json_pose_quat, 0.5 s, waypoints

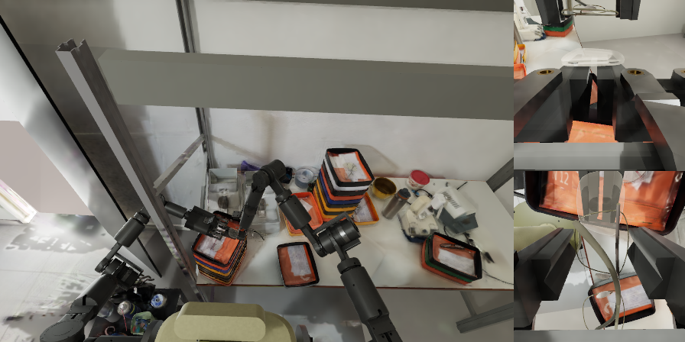R 445 -4 393, -1 19 -98, 98 -17 -4, 42. L 449 30 354, -22 -92 -31, -97 23 1, 4. Camera -56 -48 1344, 66 -1 -75, 3 -100 3
{"right": {"position": [0.445, -0.004, 0.393], "rotation": [0.076, -0.764, -0.638, -0.056], "gripper": 0.042}, "left": {"position": [0.449, 0.030, 0.354], "rotation": [0.462, 0.503, -0.634, 0.362], "gripper": 0.004}}

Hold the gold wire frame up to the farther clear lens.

{"right": {"position": [0.447, 0.021, 0.396], "rotation": [0.078, -0.785, -0.612, -0.062], "gripper": 0.037}, "left": {"position": [0.449, 0.029, 0.355], "rotation": [0.462, 0.502, -0.634, 0.364], "gripper": 0.006}}
